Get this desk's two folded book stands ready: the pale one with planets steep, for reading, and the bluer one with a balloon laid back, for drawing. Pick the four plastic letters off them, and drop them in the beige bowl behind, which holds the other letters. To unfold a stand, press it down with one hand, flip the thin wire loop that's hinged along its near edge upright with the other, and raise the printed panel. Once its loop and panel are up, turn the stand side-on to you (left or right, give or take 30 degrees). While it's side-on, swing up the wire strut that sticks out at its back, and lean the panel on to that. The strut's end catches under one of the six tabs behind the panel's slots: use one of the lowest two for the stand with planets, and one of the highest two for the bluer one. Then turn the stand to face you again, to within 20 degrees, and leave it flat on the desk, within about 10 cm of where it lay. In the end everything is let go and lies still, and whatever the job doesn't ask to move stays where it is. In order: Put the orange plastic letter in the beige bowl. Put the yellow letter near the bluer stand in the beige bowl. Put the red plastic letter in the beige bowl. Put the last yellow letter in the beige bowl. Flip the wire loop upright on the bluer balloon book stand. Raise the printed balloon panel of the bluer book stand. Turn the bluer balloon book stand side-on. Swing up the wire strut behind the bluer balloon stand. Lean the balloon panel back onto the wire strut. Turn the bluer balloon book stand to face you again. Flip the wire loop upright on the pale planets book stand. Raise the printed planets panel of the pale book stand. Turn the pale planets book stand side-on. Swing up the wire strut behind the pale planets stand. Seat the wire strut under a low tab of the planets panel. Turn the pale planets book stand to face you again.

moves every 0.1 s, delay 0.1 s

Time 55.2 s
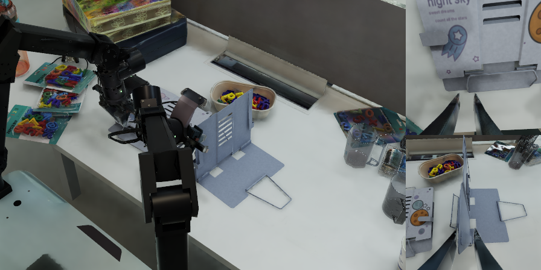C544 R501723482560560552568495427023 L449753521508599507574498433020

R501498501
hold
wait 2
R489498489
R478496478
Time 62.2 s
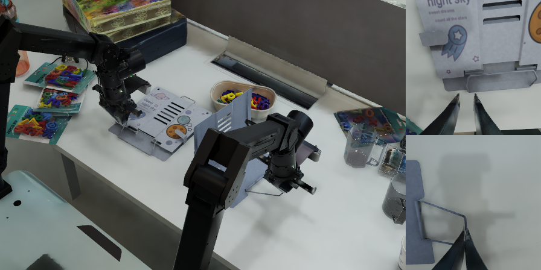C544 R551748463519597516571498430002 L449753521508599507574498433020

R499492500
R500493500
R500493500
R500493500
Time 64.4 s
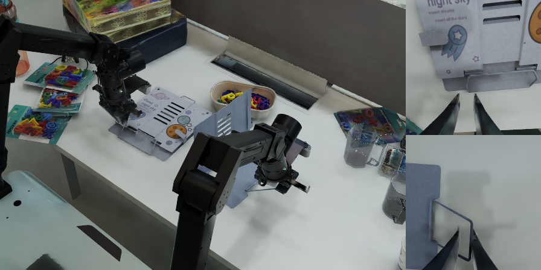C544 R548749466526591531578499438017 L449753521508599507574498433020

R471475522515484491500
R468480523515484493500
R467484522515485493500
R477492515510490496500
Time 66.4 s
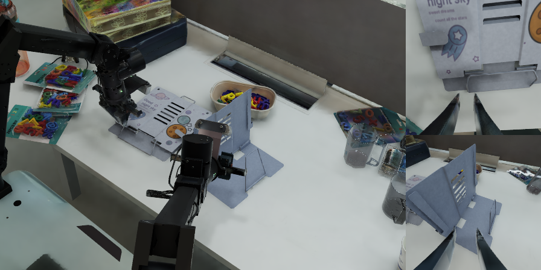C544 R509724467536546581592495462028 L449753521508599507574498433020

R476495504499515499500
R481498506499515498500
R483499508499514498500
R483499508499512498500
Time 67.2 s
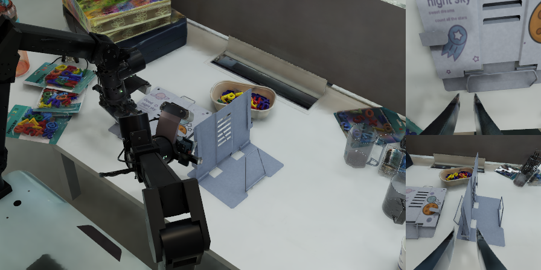C544 R495720473556545570580492441028 L449753521508599507574498433020

R497503505499508498500
R497502504499507498500
R498502504500507498500
R497503504499507498500
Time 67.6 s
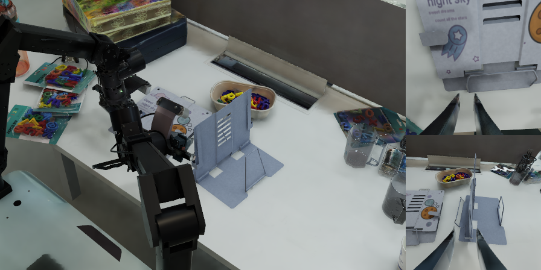C544 R493720476562544565575491435028 L449753521508599507574498433020

R498503503499506498500
R500503501499504498500
R501503499499502498500
R501502499
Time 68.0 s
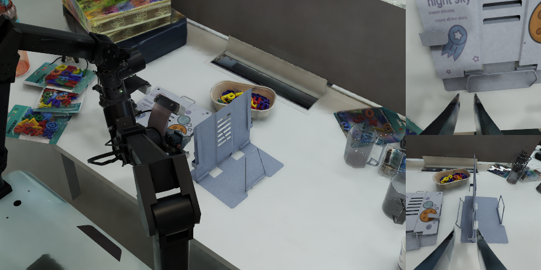C544 R492720478565544562572490431028 L449753521508599507574498433020

R501502499
R501502499
R501503498
R501502499
R501502499
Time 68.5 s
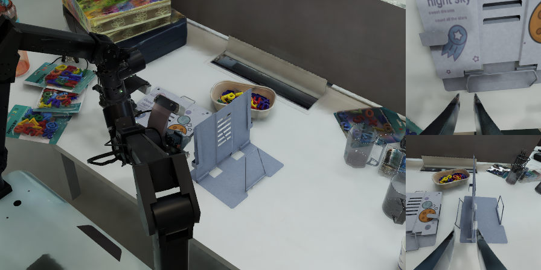C544 R492720478566543561571489431028 L449753521508599507574498433020

hold
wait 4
R511501504503500503500
R521502508505500505500
R522500514504499505487
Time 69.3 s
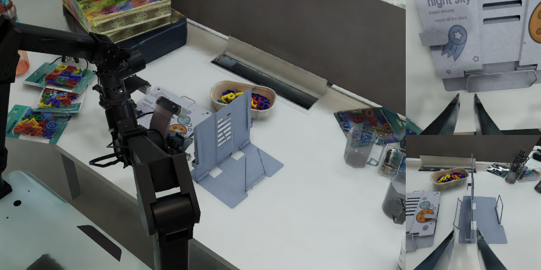C544 R496722478567543561570492429028 L449753521508599507574498433020

R516498519503498503487
R514498507507497507491
R516498493512498512500
R517498485515498515500
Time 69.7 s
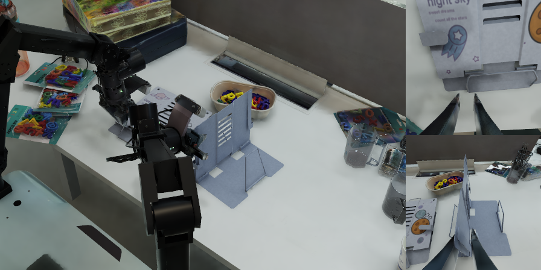C544 R504722479563544564571502429015 L449753521508599507574498433020

R517499485516498516500
R516501486517498517500
R515502486517498517500
R514504487518498517500
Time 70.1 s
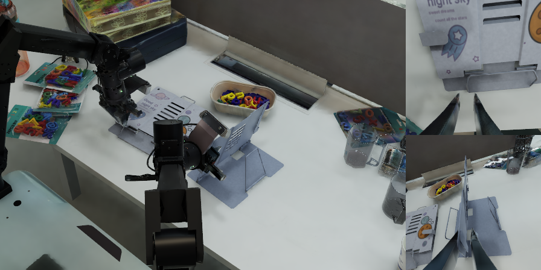C544 R512724471556543571566528431015 L449753521508599507574498433020

R514505488518497517500
R511505490517497516500
R508503493515497513500
R505501496513497511500
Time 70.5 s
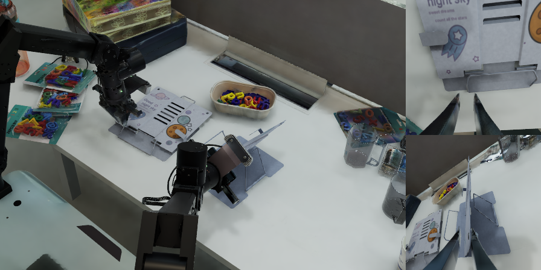C544 R519728465550541577559549436015 L449753521508599507574498433020

R501497500510496506500
R500496501509496505500
R501497501508497505500
R502498500508498505500
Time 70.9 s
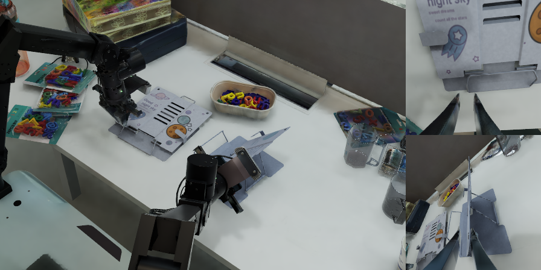C544 R521730462545537581553562442015 L449753521508599507574498433020

R500498500506498504500
R500499500506497504500
R501500500506497504500
R500499501505497503500
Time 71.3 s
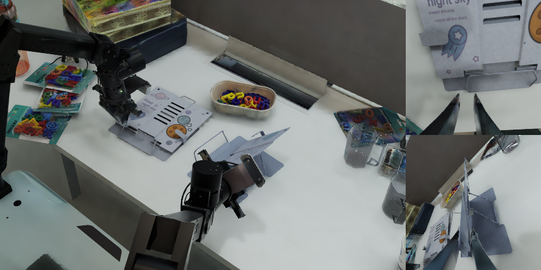C544 R523731461543535583550568446015 L449753521508599507574498433020

R498496502503498501514
R497496503501498499514
R497496503500499499509
R497496503
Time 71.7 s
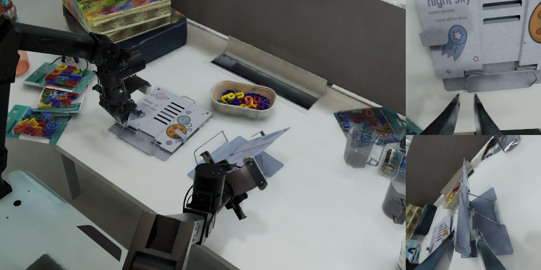C544 R523731461543534584550568447029 L449753521508599507574498433020

R498496502
R498496502
R498496502
R498496502
R498496502
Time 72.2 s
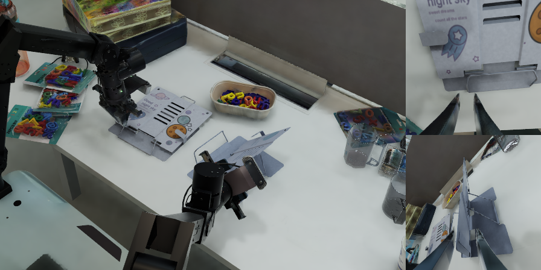C544 R522731461543534584550568447029 L449753521508599507574498433020

R499498502
hold
hold
hold
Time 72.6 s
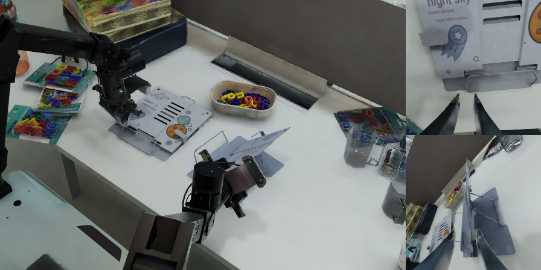C544 R522730462542534584551568447029 L449753521508599507574498433020

hold
R490500489
R479500478
R481503477
R481507496492500499506
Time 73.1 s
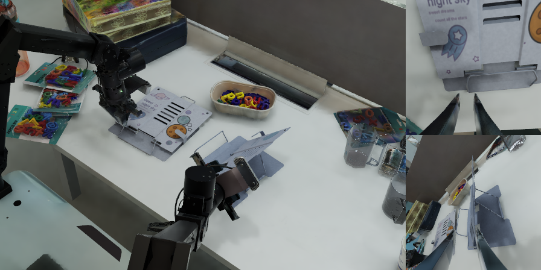C544 R517729458541531586552569450029 L449753521508599507574498433020

R477507514485499498506
R482505515487499498500
R487506517486500498500
R488509523484499497500
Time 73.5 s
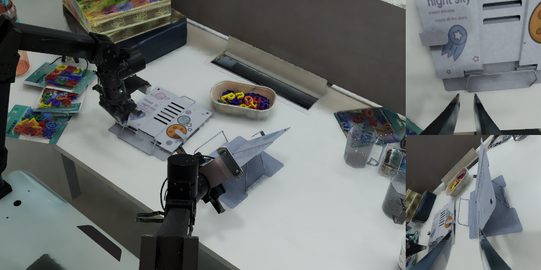C544 R508730463539543581556559442034 L449753521508599507574498433020

R489506521487499498500
R493508521486499497500
R495509527484499496500
R496509522487498497500
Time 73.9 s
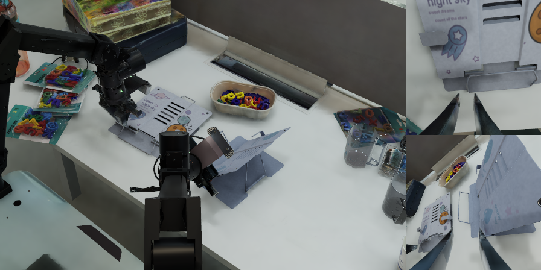C544 R504731475537555574560547435034 L449753521508599507574498433020

R499511521486498497500
R500512526483498496500
R499510522486498497500
R501513521485497497500
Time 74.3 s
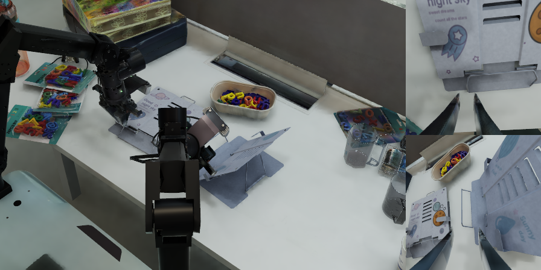C544 R503734486538565566563534430034 L449753521508599507574498433020

R502514525484497497500
R503513521486497497500
R503515515487498497500
R504514513487498497500
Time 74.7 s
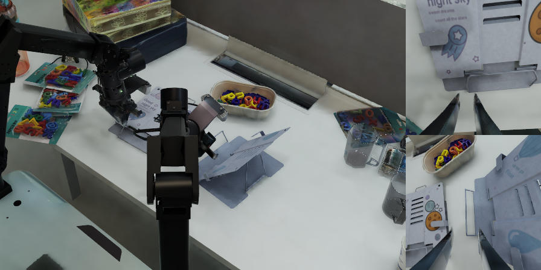C544 R503737495537573557567522429034 L449753521508599507574498433020

R505514512488498498500
R505512509490499498500
R503509505492499499500
R502509501492499499500
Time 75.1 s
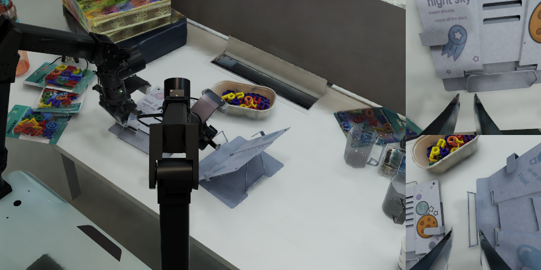C544 R504741501538578550569512429034 L449753521508599507574498433020

R503509499492499498500
R503510499492499498500
R503510498492499498500
R503509498492500498500
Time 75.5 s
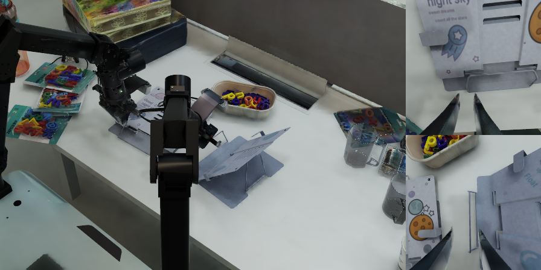C544 R504744503538581545571506429034 L449753521508599507574498433020

R503509498492500498500
R503507497494500498500
R503504496496500499500
R503501496
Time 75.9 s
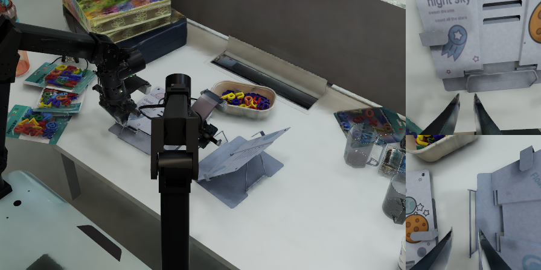C544 R504747504538584540572501430034 L449753521508599507574498433020

R502500496
R502501496
R502501496
R502501497
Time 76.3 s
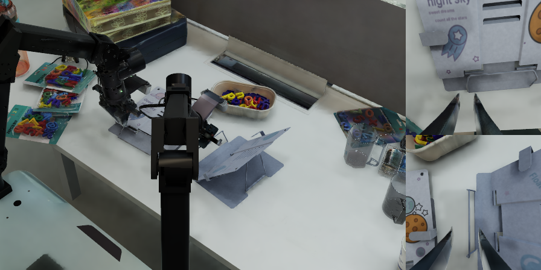C544 R505747503538584539572500430034 L449753521508599507574498433020

R501500498
hold
hold
hold
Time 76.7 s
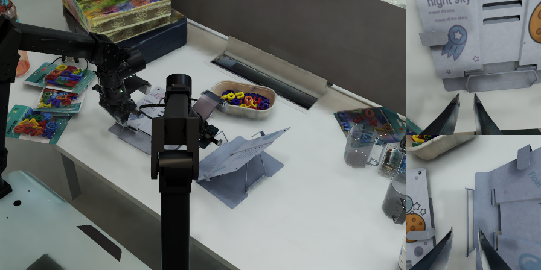C544 R505747503538584538571499430034 L449753521508599507574498433020

hold
hold
R501506500
R502513500
R502515501
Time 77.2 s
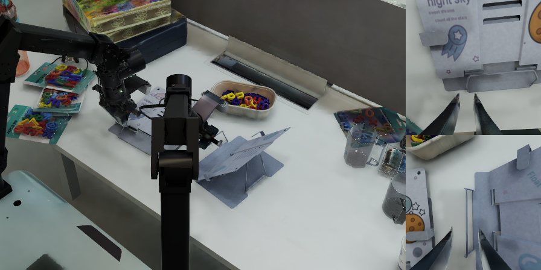C544 R505748503539584538571499430034 L449753521508599507574498433020

R501514501
R500508502500500500465
R500504502500500500465
R500501501500500500478
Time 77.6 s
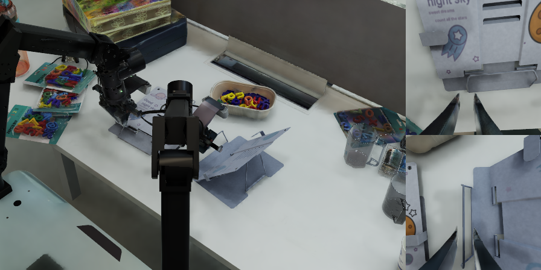C544 R505752503539584537571498430002 L449753521508599507574498433020

hold
hold
hold
R497499497501495500498
R495498494501489500498
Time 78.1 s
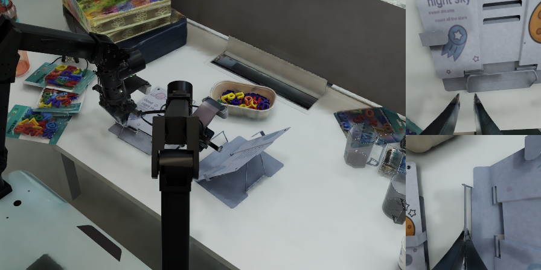C544 R505752503539584538572499430002 L449753521508599507574498433020

R492498489500482500498
R490498487500479500498
R489498487500477501498
R490498488501476501498
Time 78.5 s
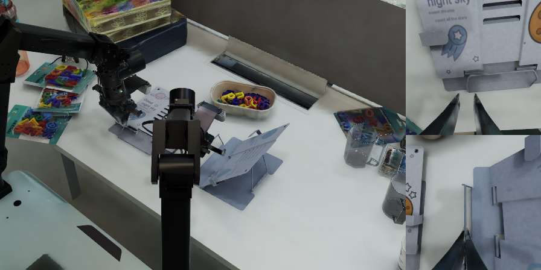C544 R503752497530584545585497447002 L449753521508599507574498433020

R491498487501475502498
R491498487501475501498
R493497487501475501498
R494497486501475501498
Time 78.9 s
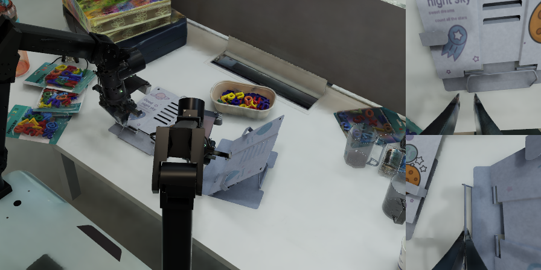C544 R503752491519585550595498468002 L449753521508599507574498433020

R495497485501475502498
R496497485502475502498
R496497486502475502498
R498497486502475501498
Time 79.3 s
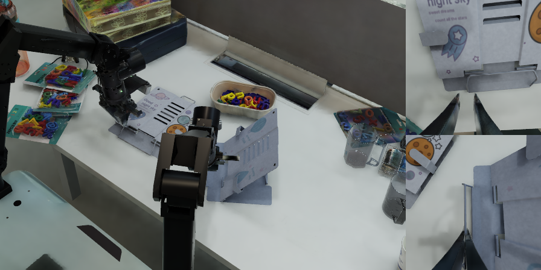C544 R504752484502585552600499498002 L449753521508599507574498433020

R500497485502475501498
R501497485502474502498
R501497485502474502498
R501496485502474502498
